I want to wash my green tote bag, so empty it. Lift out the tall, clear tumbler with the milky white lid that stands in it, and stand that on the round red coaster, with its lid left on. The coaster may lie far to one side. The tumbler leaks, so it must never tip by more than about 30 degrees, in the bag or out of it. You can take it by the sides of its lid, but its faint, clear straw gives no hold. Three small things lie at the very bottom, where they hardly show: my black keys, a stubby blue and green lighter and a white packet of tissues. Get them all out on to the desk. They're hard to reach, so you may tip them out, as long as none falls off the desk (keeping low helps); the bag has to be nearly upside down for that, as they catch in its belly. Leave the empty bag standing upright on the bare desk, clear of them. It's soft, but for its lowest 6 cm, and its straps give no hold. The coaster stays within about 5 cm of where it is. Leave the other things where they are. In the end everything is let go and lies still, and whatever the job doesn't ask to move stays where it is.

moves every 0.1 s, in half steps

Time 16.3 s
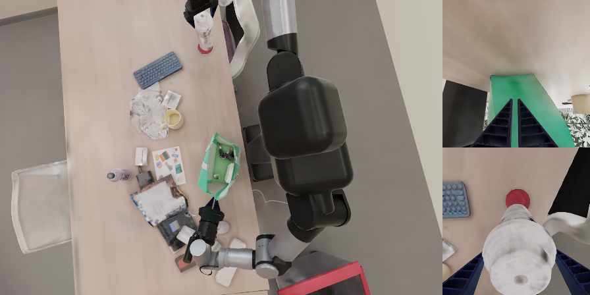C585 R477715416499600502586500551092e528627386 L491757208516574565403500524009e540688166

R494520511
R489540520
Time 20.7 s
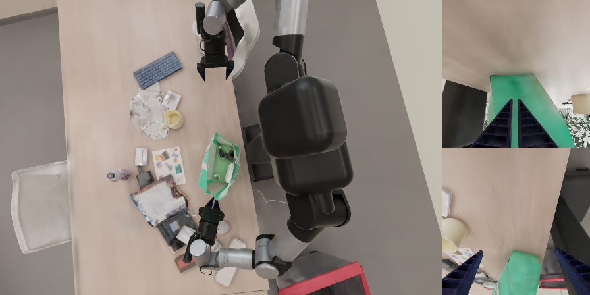C585 R492731350496594465599509511103e540620386 L491757208516574565403500524009e540688166

R520534388481518495500
R520534386480516497500
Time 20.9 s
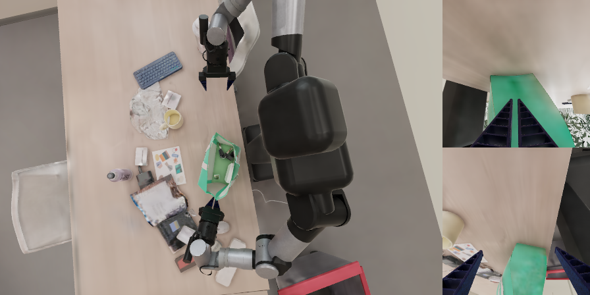C585 R493734338494591459600508504103e538622386 L491757208516574565403500524009e540688166

R522534386482516497496
R522534388482516497500
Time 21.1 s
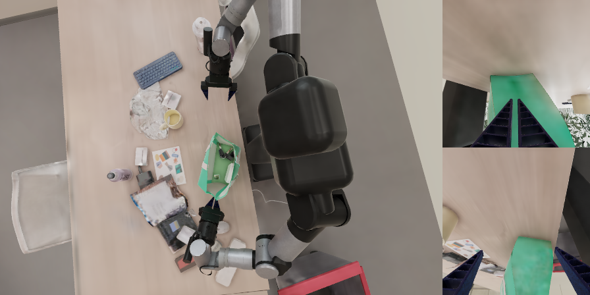C585 R495738327492589455600508497101e534625387 L491757208516574565403500524009e540688166

R522534386480518497500
R524534388480518497500
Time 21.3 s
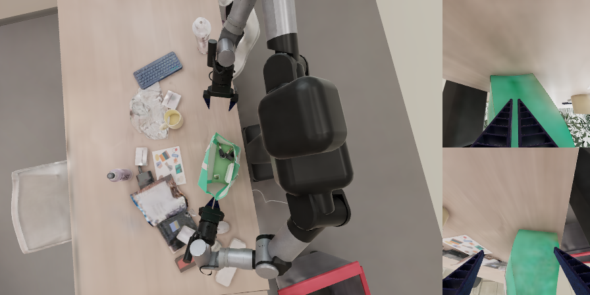C585 R497742316489586449599506489100e528630387 L491757208516574565403500524009e540688166

R530538391478518496500
R535542394478518496500
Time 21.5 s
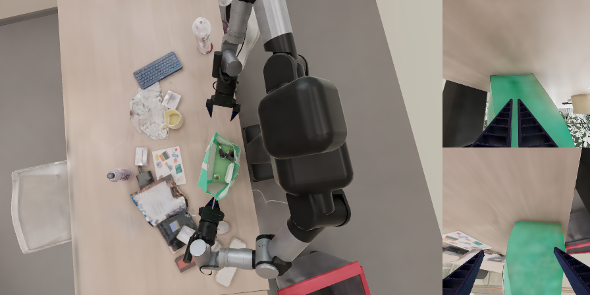C585 R499746305486581443598504482100e522636386 L491757208516574565403500524009e540688166

R540548415484516497500
R544554430488514498500e453590478
